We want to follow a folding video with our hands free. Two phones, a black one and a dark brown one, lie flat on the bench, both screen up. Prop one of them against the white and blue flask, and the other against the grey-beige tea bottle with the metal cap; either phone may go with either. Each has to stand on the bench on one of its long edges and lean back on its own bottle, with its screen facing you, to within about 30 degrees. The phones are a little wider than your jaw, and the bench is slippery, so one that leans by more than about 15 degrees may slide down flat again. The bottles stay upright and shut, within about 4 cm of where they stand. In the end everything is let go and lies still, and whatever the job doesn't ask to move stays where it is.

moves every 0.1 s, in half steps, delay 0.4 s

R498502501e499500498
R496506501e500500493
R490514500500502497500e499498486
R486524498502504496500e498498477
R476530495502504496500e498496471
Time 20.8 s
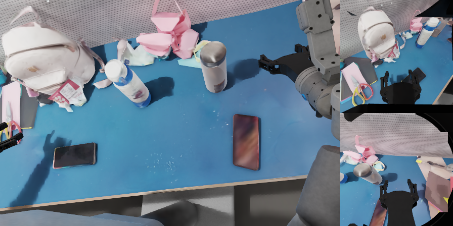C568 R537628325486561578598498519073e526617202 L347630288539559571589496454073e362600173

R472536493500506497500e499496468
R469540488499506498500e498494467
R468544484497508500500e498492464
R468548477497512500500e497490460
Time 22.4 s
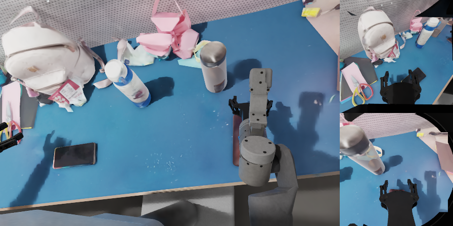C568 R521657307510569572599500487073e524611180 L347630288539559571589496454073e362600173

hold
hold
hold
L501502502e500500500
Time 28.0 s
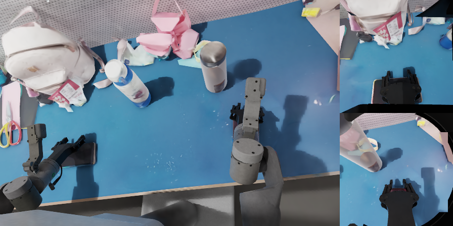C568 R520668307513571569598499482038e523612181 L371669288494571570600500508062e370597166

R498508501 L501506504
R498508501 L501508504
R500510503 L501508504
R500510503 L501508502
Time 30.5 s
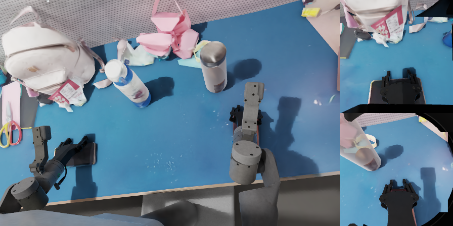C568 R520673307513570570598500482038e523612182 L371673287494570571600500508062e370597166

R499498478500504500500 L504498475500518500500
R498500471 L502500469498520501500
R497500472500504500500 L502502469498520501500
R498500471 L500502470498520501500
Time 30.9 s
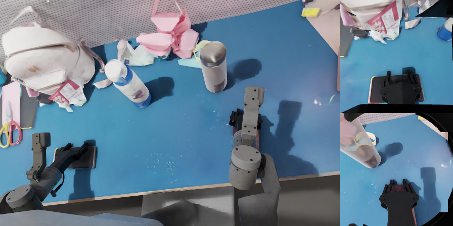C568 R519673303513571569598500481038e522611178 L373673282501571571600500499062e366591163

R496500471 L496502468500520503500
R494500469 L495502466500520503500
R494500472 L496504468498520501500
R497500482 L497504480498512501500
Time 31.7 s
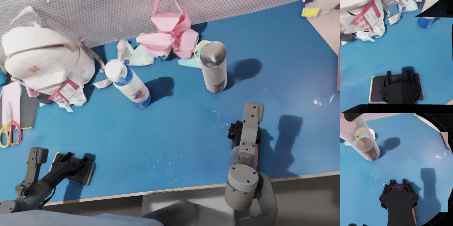C568 R518673293515571569598500479038e521606170 L374673271519571568596500473062e355578161

R495500484 L494502482500512503500
R496500485 L494502482500510503500
R499500488 L495502486500508500500
R499500488 L496502488500508500500e506498495
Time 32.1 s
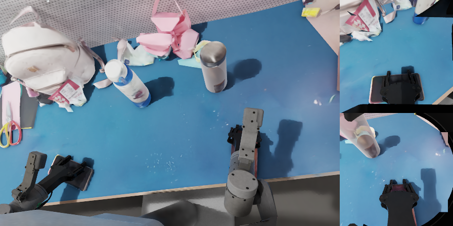C568 R518673290515571569598500479038e521604167 L374673268525571566593500465062e353575161

R497500490 L494502489498508501500e508500494
R497500490 L493500490500506500500
R498500491 L494500492
R498500491 L493502490498506501500
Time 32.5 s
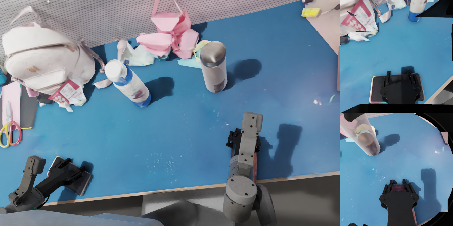C568 R517673287515571569598500479038e521603165 L374673265530571564591500458062e351572161

R498500491 L496502491498506501500
R498500491 L494502492501506502500e509502496
R498498491 L496502491500506500500e514504492
R497498492 L492500493500504500500
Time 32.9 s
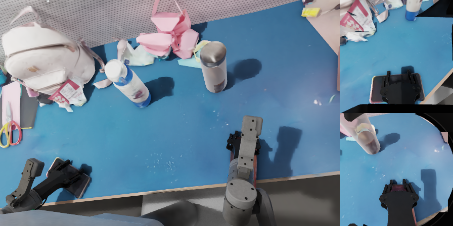C568 R517673286515571569598500479038e521602164 L373673263532571563589500454062e352572161

R498500494 L493498498501504502500
R498500494 L495500494500506500500
R498500491 L497502492500506500500
R498500491 L494502492498506501500e512506493
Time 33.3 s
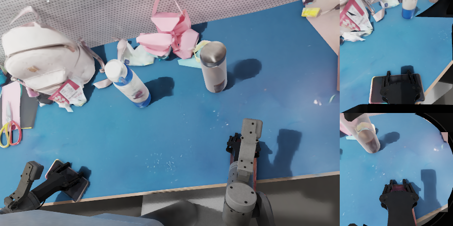C568 R516673284515571569598500479038e521601163 L372673261535571561587500451062e352571160

R498500494 L497500492e518508491
L494498502
L498498504
hold
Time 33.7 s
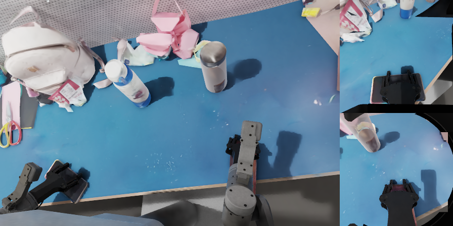C568 R516673283515571569598500479038e521600162 L372673260537571560585500447062e352571160

hold
hold
hold
hold
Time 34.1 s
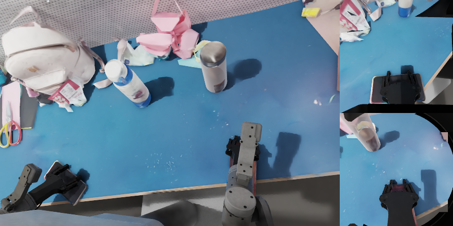C568 R516673282515571569598500479038e521599162 L372673259538571559585500447062e354572159

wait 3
R501492502501498502511 L496500488500510500500
R500486503500498503511 L492500476500520500500
R502484503500496503508 L486504468498522501500
R501482504501496504500 L483506468498522501500e494496502
R502480503501494504500 L483504468498522501500e498502501
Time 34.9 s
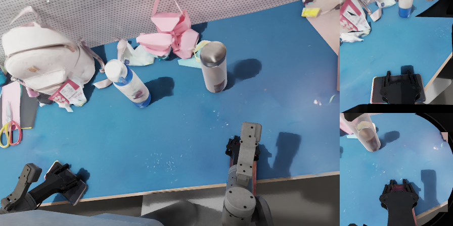C568 R516673282515571569598500479039e521599162 L372673259539571559584500446062e354572160

R501478504501494504500 L480502473501520502500
R502480503 L483502478501518502500
R501484494502496509500 L481506474498518501500
R498484487501496514500 L480504473497520500500e495508506
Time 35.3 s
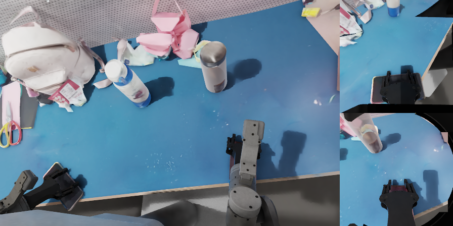C568 R516669283510571569598503482048e523598161 L370673253549571551573500432062e350570161

R505488486500498510500 L480504477498516501500e504512502
R501492484502500513500 L486502491500508503500
R499496478503500518500 L491502492498506501500
R501500474499502516500 L496490495499502498500
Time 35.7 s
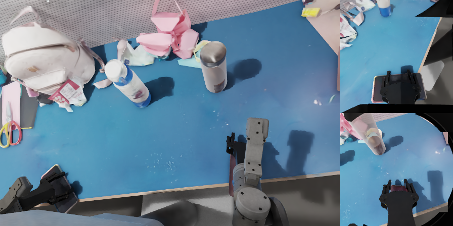C568 R515665282504571570599509485048e526595159 L368673249556570544562500422062e349570163

R502500479500502513500 L500478500499498496500e522506486
R498498481501500514500 L506472501499496496500e530508480
R500500480501500514500 L502470503498490491500
R503500480501502512500 L503468498498486487500
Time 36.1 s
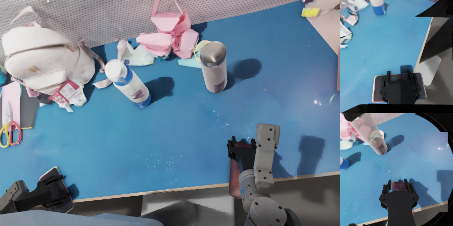C568 R515664279496570571597520486048e527590156 L366672248557571542559500419062e350571162

R501500482500502510500 L502472489495484486500e534500479
R500502487499502508500 L501484492497490492500e534508482
R501500484501502512500 L498490494499482488500
R500498477500502517500 L498490487497476480500
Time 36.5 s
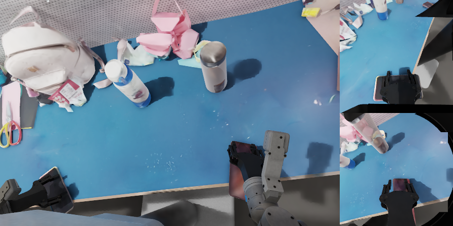C568 R514663275490568572595529486048e527587153 L367666248559567544564495423062e354572160

R503502470499502518500 L496494475494472475500
R501500472502502519500 L495496474492472476500
R501500472502502519500 L495496474491470474500
R502502469500502520500 L497496472491472474500
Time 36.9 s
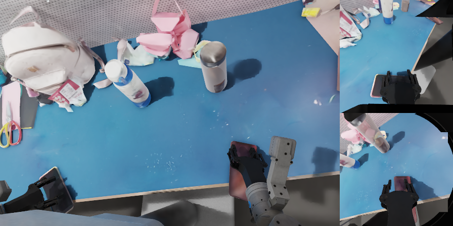C568 R513663273485567573592537486048e527584152 L367663246560563549570488430062e359572157

R501502472500502520500 L497498472492472476500
R503502470500502517500 L497496472494472475500
R503500470500502517500 L497496472494472475500
R504500469500504520500 L495498474492472476500
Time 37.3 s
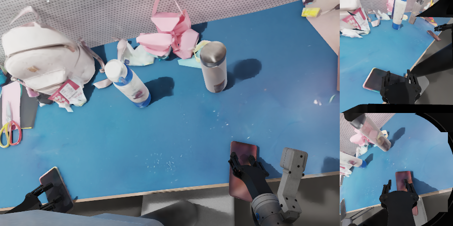C568 R512662267474563574585551486048e527579149 L366661242559554560580470448062e364572154

R504502469502504519500 L497498472492472476500
R506504468502504519500 L498498471492470476500
R506504468500504520500 L498502471492472476500
R506504468500504517500 L498502471494472475500e508484494
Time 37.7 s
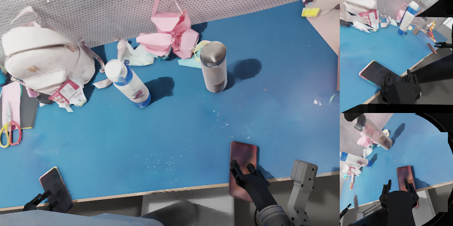C568 R512661262467558574576563485048e527576147 L366659238555546570582454466062e370571152

R504504479500504510500 L498502481495482484500e495484496
R506504478500504510500 L500506477494486485500
R506500475502504516500 L497502480494480482500
R508504477500504513500 L500504480494482485500
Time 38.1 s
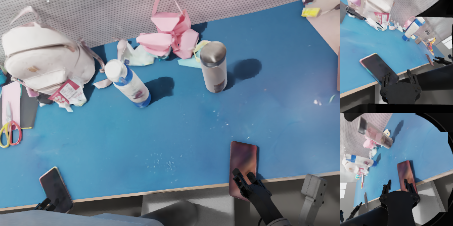C568 R512661257461552576568572485048e526574146 L365659234548540578578440482062e374570150

R509504478500504510500 L500504480495482484500
R508502474502506513500 L497504480496480481500e500488497
R509506476501506512500e484504495 L499506478495482484500e495486496
R509506476498506511500e482504496 L500508477494484485500
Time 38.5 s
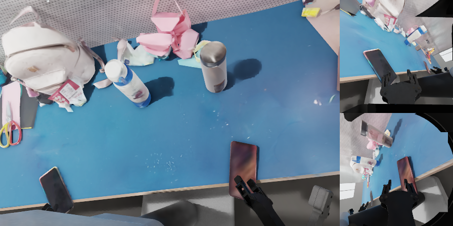C568 R513661252458548577561578484048e526572146 L365659231543537582572431494062e375568150

R510502477500506513500 L500508477494482485500
R510504477501506512500 L500506477494482485500
R509506476501504512500 L499506478496482485500
R506504478501504512500 L497506480496484485500e494490499
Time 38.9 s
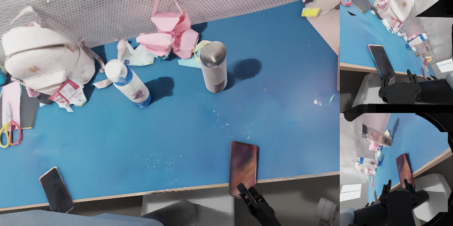C568 R514662247456544579553583483048e525572145 L364659228535534587563422505062e377567149

R506504481500504510500 L500508483495484486500e490488500
R505502484502504509500 L502508483494490489500
R506502485500504507500e486508498 L502506483497490490500
R506504488500504507500e484508499 L498504484497488490500
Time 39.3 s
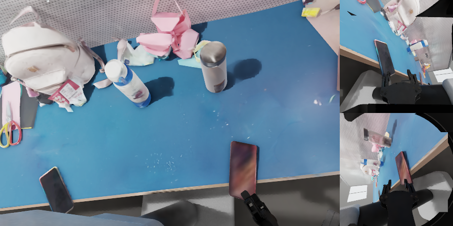C568 R515662242455539580545588482048e524572145 L364660225527533591552416514062e379566149

R507502490502504506500 L499504486496488491500
R506502491502504506500 L499504488497490492500e492490499
R504502492500504507500 L500504490497492492500e486490501
R504502492499502506500 L502506489497496492500
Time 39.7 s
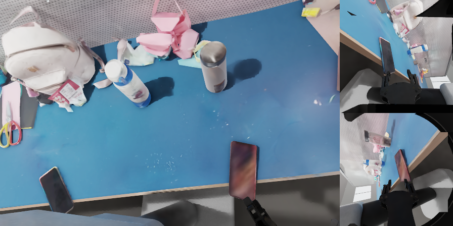C568 R516662239455536581540590482048e523573145 L364661222523533592544413520062e379565148

R502500493 L502504489496496495500
R504500495501502504500 L500502490498494497500
R504500492 L498502491498494494500
R504502492501502504500 L500502490498494494500e490494500
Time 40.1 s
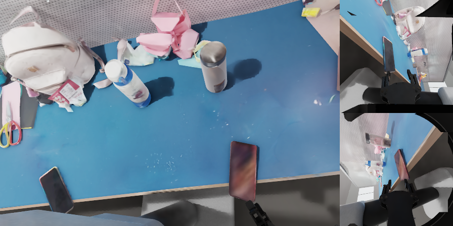C568 R516663237455534582536591482048e522573145 L364661221519533592538411524062e379564148

R502500493e490508500 L498504491498494494500e488492501
R502502493501502504500e490508500 L502504489496494495500
R506500495502504506500 L500504490496494495500
R505500494501504504500 L500502490498494494500
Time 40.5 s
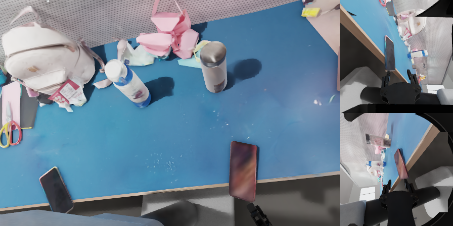C568 R517663236455533583534592482048e522574145 L364662220517533593535410526062e379564148

R502502493501502504500 L500504490498494494500
R502500493 L499504488498494494500
R504502495501502504500 L498502491499494496500e490494500
L499502496e488494501
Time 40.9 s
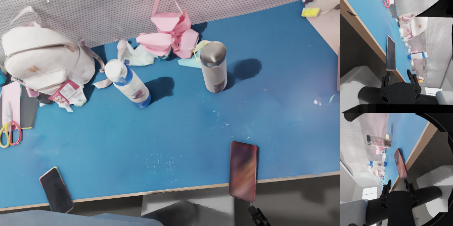C568 R517663234455531583531593482048e522574145 L364662219514533593530409528062e379563148

L504502495
L501502494
L498502494
L499500496
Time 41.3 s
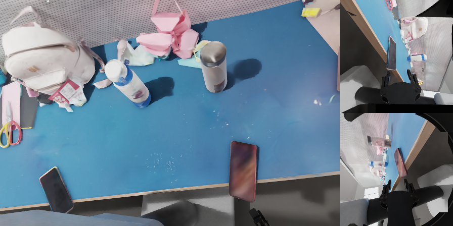C568 R518663233455530584529594482048e522575145 L364662218512533594526408529062e379563148

hold
hold
hold
hold
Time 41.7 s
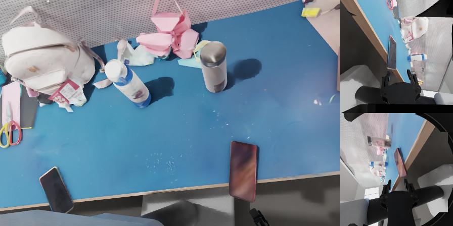C568 R518663233455530584528594482048e522575145 L364663217512534593526408530062e378563148

R498512501501502504500 L500510503501494494486
R500524503502504509500 L500522503500488490486
R500518503500502507500 L501520502500492493491
R498518504500502507500 L503520500500490490500
R498524504503504510500 L500524500500486487500
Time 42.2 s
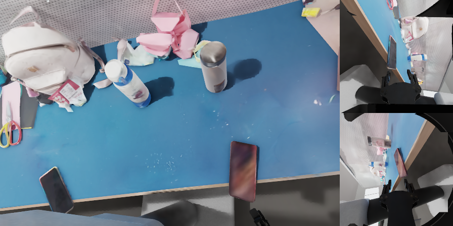C568 R518664233455529584527595482048e522576146 L364663217511533594525408530057e378563148

R498530504502504513500 L501528502502484486500e498528507
R499524506502504509500e514524519 L501522502503488490500e492520506
R497520512500502507500 L505524506503492490500
R491520514500502507500 L502526509502488489500
